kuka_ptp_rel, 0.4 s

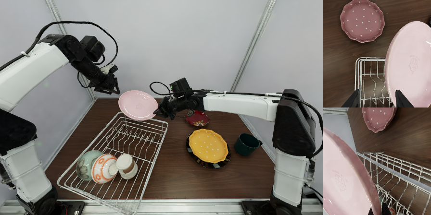R joints 44 115 93 -18 -21 74, 359 34 181, 27 76 -59, -20 -55 -81, 6. L joints -21 108 126 -81 7 -9, 388 230 287, 37 -28 -89, -28 -94 18, 43. Camera -87 6 582, 77 0 -63, 0 -100 0

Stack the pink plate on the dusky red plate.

R: GRIP(0.0)
L: PTP_REL {A1 -0.62, A2 0.29, A3 -4.90, A4 5.40, A5 -0.52, A6 -0.93}
L: GRIP(44.1)
